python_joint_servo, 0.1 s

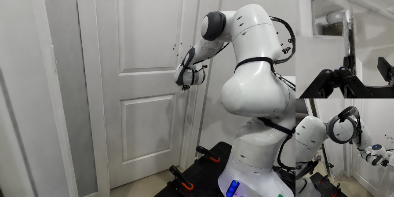R joints -40 40 0 -104 -2 188 -103, 625 -520 263, 54 -46 -71, -69 24 -68, 52. Camera -64 513 587, 68 -65 -34, -68 -73 4
arm.servo_j([-0.694, 0.702, -0.003, -1.808, -0.029, 3.289, -1.800])
arm.gripper.move(0.052)

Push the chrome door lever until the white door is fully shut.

arm.servo_j([-0.689, 0.705, -0.007, -1.805, -0.029, 3.283, -1.805])
arm.gripper.move(0.053)
